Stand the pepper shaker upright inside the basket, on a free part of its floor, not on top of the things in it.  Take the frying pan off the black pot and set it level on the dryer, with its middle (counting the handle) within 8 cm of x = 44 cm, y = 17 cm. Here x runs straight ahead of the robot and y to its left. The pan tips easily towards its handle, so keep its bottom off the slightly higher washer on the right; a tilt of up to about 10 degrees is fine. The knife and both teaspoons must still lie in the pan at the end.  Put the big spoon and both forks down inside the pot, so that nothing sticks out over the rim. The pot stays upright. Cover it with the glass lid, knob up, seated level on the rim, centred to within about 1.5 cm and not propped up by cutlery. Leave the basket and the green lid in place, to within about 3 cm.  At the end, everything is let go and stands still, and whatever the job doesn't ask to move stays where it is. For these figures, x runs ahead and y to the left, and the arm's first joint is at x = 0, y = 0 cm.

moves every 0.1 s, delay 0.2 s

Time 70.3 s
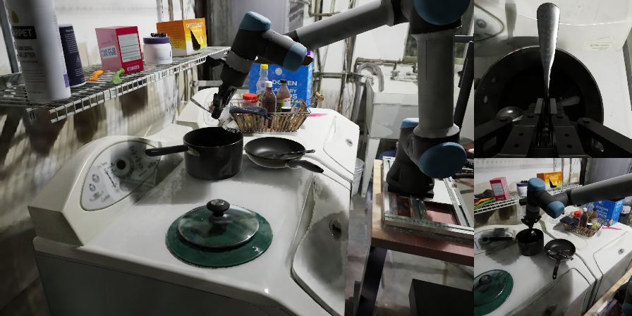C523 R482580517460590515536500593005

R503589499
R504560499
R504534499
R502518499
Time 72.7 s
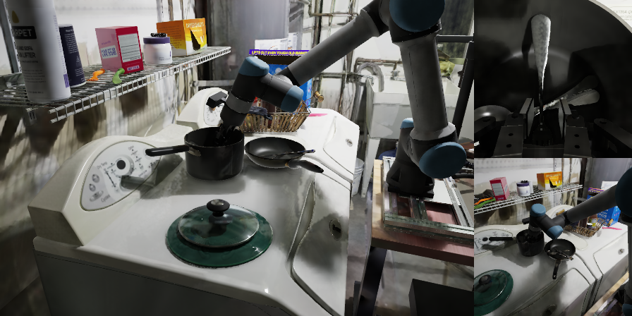C523 R483604516461591515536500593026

R499478499498500495500
R499477499498500494500
R499477499498500494500
R499476500497500494500
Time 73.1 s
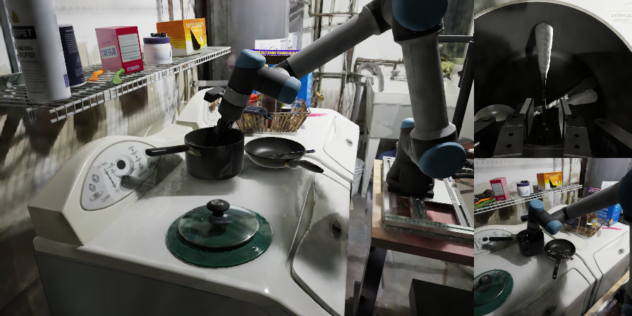C523 R482599516465593514536500593026

R499476500497500494500
R499477500497500494500
R500477500497500494540
R501477500497500493540
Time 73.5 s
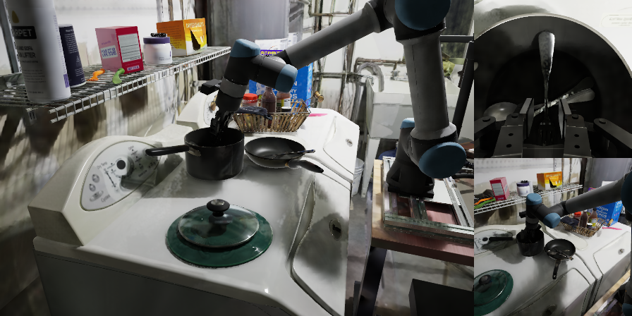C523 R482593515470595511536500593026

R501476501497500493540
R501476501497500492540
R501475501497500492540
R501475501497500492531
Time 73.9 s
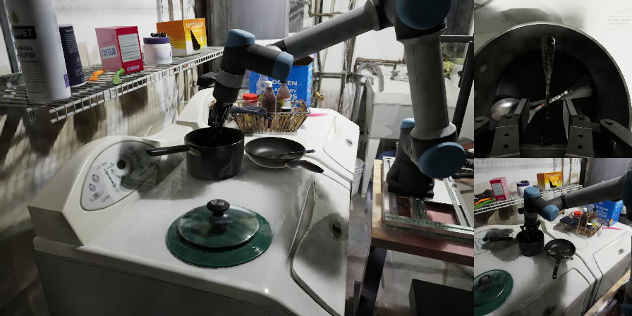C523 R482588515475596509536500593049

R502475501497500492517
R502478501498501493514
R501485501498501494510
R501492501499500496500
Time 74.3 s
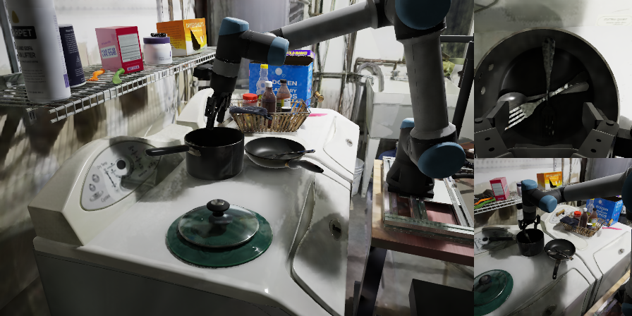C523 R482581515480598507536500593077

R501497502
hold
R500502502
R500503502
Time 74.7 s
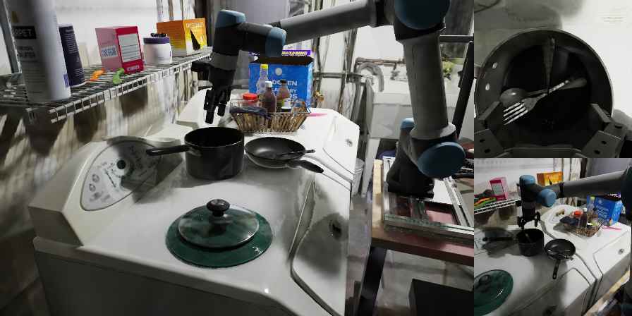C523 R482578515483598506536500593080

R500503501
R500503501
hold
hold
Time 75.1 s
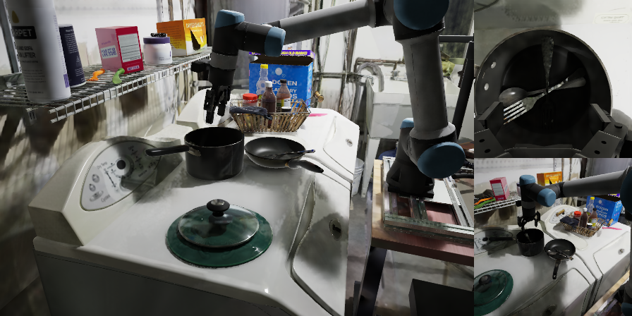C523 R482579515484598506536500593080

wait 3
R496502481499499499500
R489507433498494497500
R485516365496489493500
R487515374497489493500
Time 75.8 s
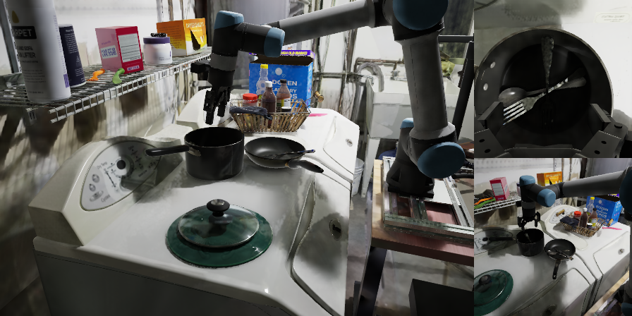C523 R481579513484599506535500594080

R492512398498491495500
R502519361498488493500
R505515390498491494500
R519524342498487491500
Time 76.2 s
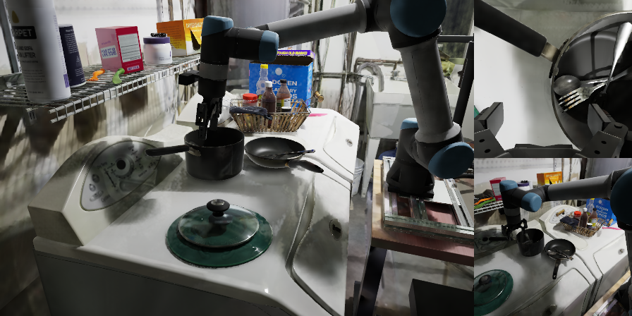C523 R478583484489599502527501596080

R518519374499490493500
R531524354500488492500
R527518391500491494500
R529517402500492495500
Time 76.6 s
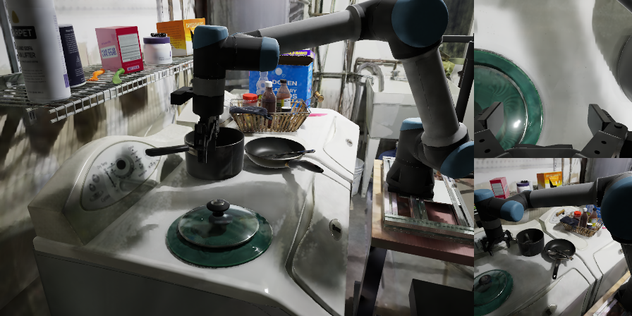C523 R481588452496600500518501598080

R521511434500494496500
R515507458500496498500
R509504476
R505502487
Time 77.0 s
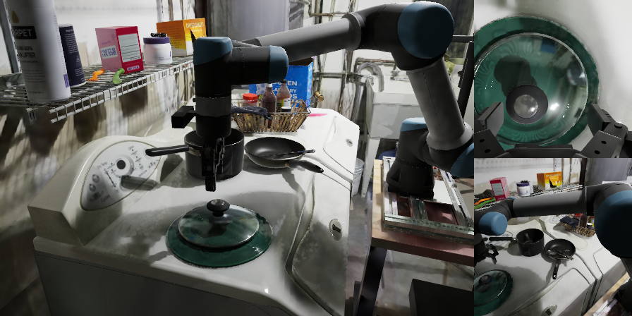C523 R487592430500600500511500599080

R503500493
R501500496
R501500498
hold
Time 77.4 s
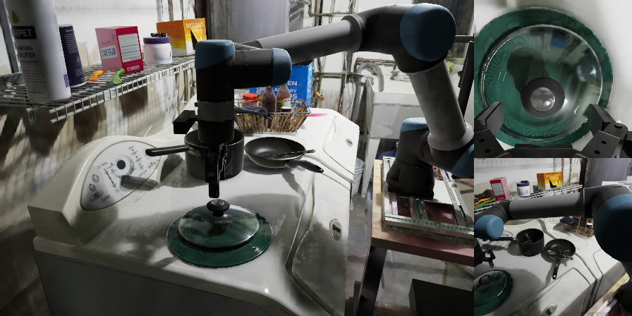C523 R488592427500600500510500599080

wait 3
R499511500
R498531499
R499541498
R499537498
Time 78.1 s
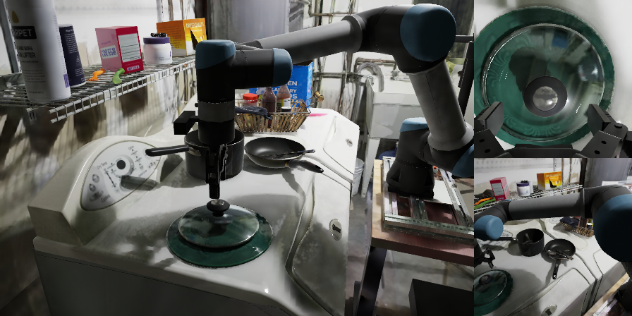C523 R488595427500600500510500599080

R500527499
R500517500
R501509500
R501506500
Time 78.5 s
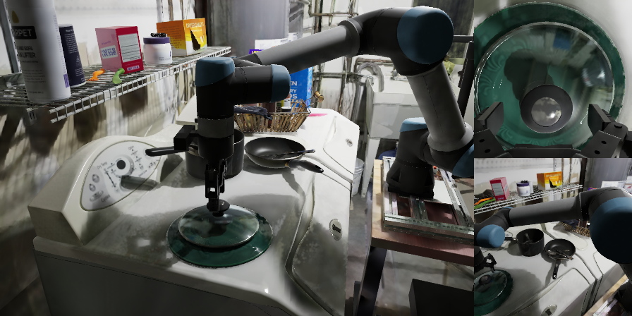C523 R488601427500600500510500599080

R501504500
R501503500
hold
hold
